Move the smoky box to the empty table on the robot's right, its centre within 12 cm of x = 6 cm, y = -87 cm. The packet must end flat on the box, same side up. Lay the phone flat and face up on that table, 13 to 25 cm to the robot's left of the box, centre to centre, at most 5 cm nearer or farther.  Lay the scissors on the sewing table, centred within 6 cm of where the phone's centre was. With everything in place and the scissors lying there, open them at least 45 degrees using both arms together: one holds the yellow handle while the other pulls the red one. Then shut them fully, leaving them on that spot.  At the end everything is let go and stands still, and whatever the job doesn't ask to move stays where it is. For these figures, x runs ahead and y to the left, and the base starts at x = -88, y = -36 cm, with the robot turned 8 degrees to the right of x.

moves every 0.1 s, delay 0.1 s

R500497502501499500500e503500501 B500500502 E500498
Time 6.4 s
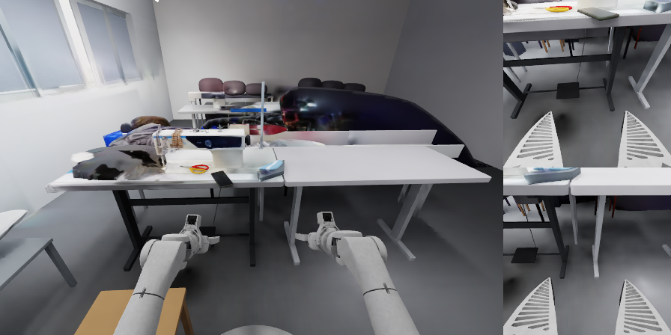C527 R563664410499567574600501500119e554603264 L449665407498566575600504499119e438603262 E500527

R499490507502496500500e511501503
R498479513503491499500e522501507
R497467518504487498500e533499511
R498460518505484498500e543497513
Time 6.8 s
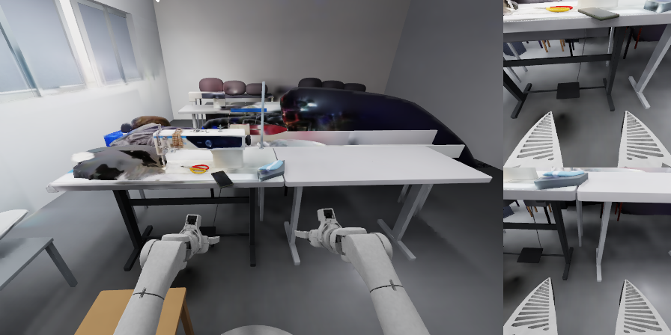C527 R562660413493565576600501509119e560603266 L449665407498566575600504499119e438603262 E500527

R499456513504481497500e551493514
R500454507503479496500e557488515
R500454499501478495500e560481516
R504458488499478493500e562475514
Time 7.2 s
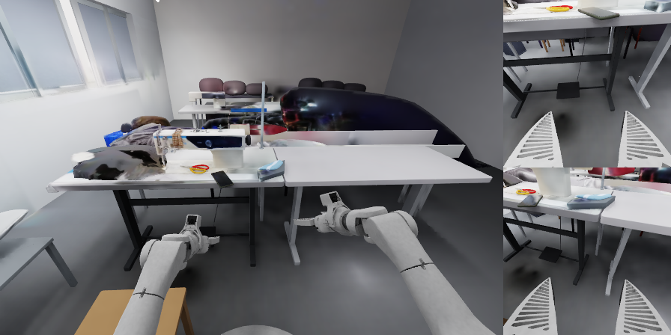C527 R558644416473562574593498536119e579599271 L449666406498566575600504499119e438603262 E500527

R508462478497478492500e562469512
R513467470495479492500e560463509
R517471463492481493500e555459507
R521474459491484493500e549457504
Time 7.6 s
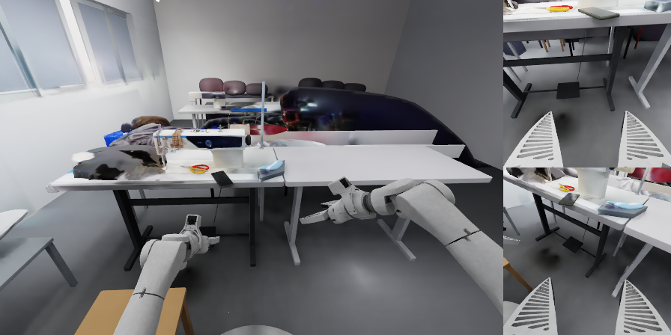C527 R559630405457569558577494564119e602587275 L449666406498566575600504499119e438603262 E500527

R523476458491487493500e542458500
R523480460491490493500e535461498
R521484465492492495500e527466497
R517487473494495496500e519474497
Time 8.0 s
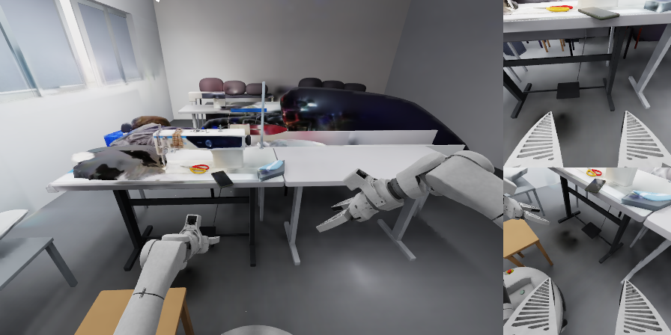C527 R565623389454578542565498576119e617573276 L449666406498566575600504499119e438603262 E500527

R511491484496497498500e511484498
R504496493e504493500
R501498499
hold
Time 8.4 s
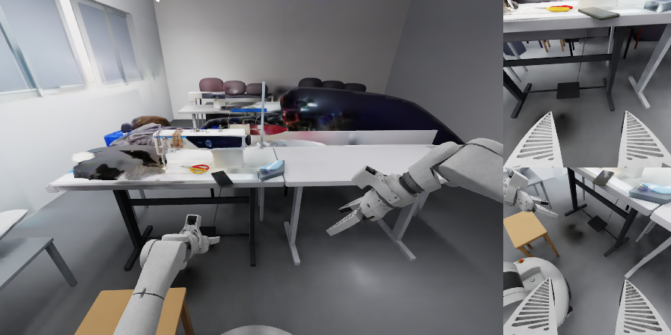C527 R570620382454582535561500579119e622566275 L449666406498566575600504499119e438603262 E500527

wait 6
L494490501501500500500e498500498
L480467502504501498500e494500493
L461440500508501498500e488501486
L449422492509501499500e485500482
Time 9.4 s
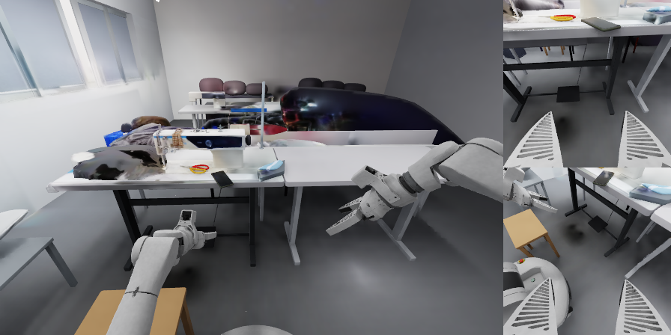C527 R569619382454582534561501580119e622566275 L444656407500563578600502499119e436603260 E500527

L449418483509501499500e484500481
L458427480508501500500e486499483
L474453483505501501500e491499487
L490481491e496500493
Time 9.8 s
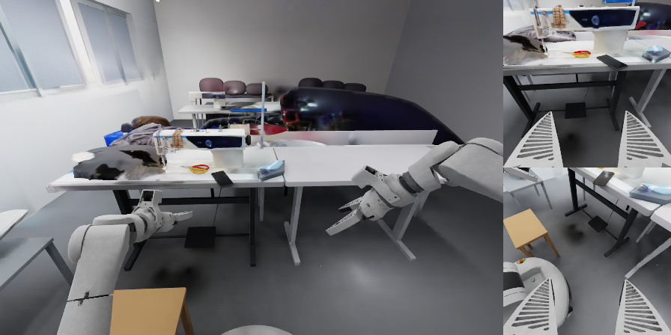C527 R569619382454582534561501580119e622566275 L426626402501553585600501498119e431603255 E500527

L498497496
L499501498
L499501498
L499501498
L499501498
hold
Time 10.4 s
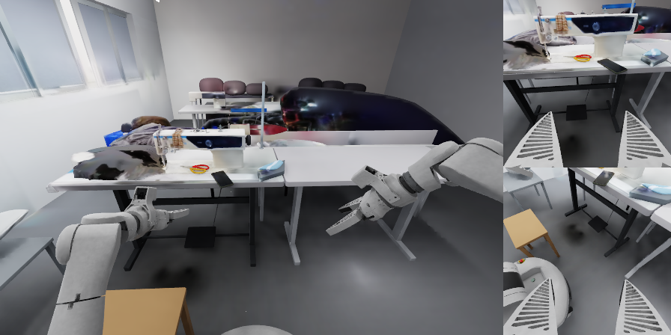C527 R569619382454582534561501580119e622566275 L424623401502552585600501497119e430603253 E500527

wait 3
B505498502
B509496504
B514494505
B517492506
B519491507
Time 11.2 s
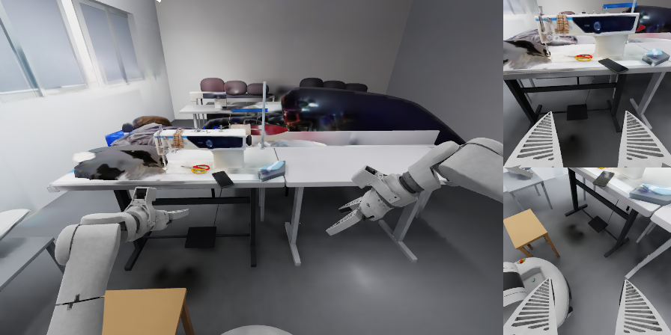C528 R571618385454582535561501579119e622565278 L426623405502552585600502496119e430602258 E500527

B520490507
B520490507
B520490507
B520490507
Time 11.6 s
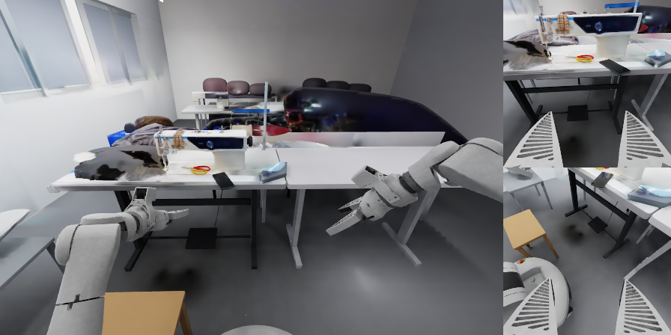C528 R570623381454582534561501579119e622570275 L425628400502552585600502497119e430606253 E500527

B520490507
B520490507
B520490507
B520490507
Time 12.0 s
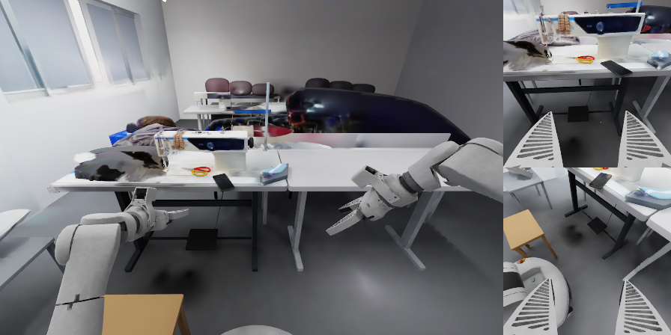C528 R569621383455582535562501579119e620568276 L424625403502552585600502496119e428604256 E500527

B520490507
B520490507
B520490507
B520490507
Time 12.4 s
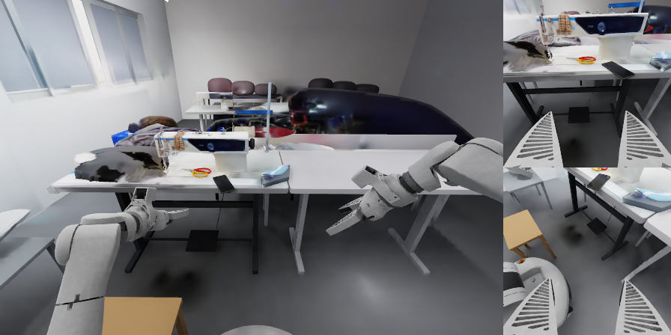C527 R569617383455582535562501579119e620564276 L424621403502552585600502496119e428600256 E500527

B520490506
B520490506
B520490507
B520490507
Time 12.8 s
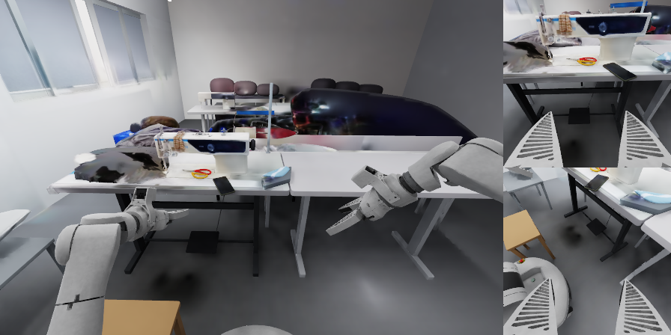C528 R565624380454582535561501579119e617570274 L420628400502552585600502497119e425607253 E500527

B520490507
B520490507
B520490507
B520490507
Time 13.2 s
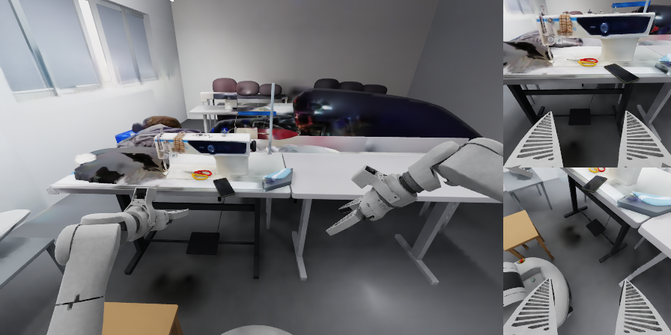C528 R565622379454582535561501579119e617569272 L420626399502552585600502497119e425605252 E500527

B520490507
B520490507
B520490507
B520490506
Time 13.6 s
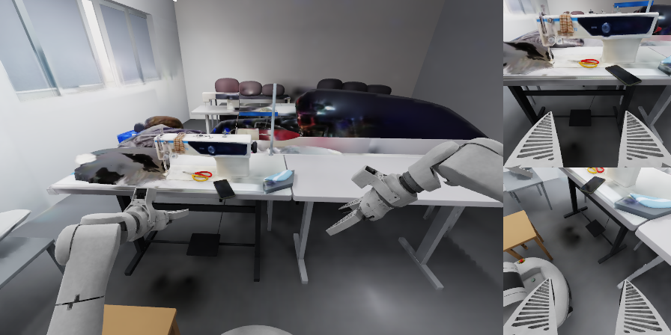C528 R570620384454582534561501580119e623567278 L424624403501552585600502498119e431603256 E500527

B520490506
B520490507
B520490507
B520490507
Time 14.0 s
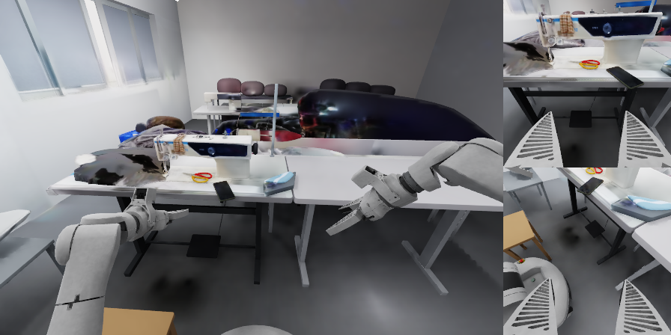C527 R571620381454582534561501579119e623566275 L426624400502552585600502497119e431603253 E500527

B520490507
B520490507
B520490507
B520489507
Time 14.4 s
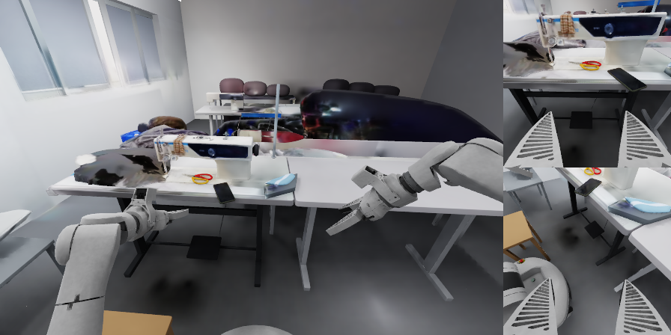C528 R571623381454582535561501579119e623570274 L425628400502552585600502497119e431607253 E500527

B520489507
B520489507
B520490507
B520490507
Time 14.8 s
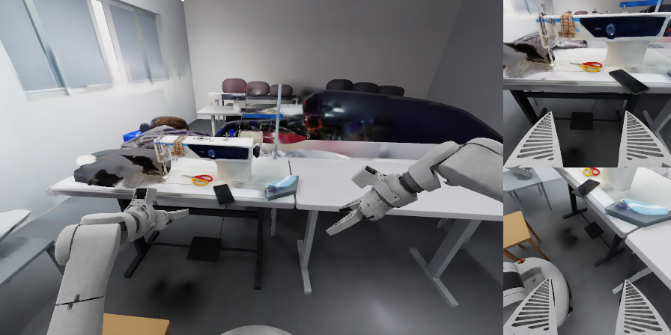C528 R568622384454582534561501579119e620569277 L423626403502552585600502497119e428605256 E500527

B520490507
B520490506
B520490506
B520490507
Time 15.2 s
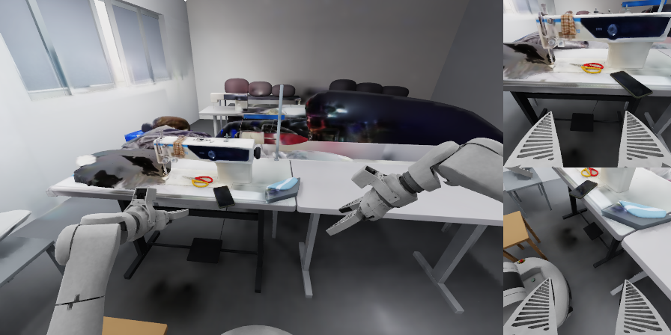C527 R572621382454582535561501579119e624568275 L427626402502552585600502496119e432604255 E500527

B520490507
B520490507
B519490507
B519490507
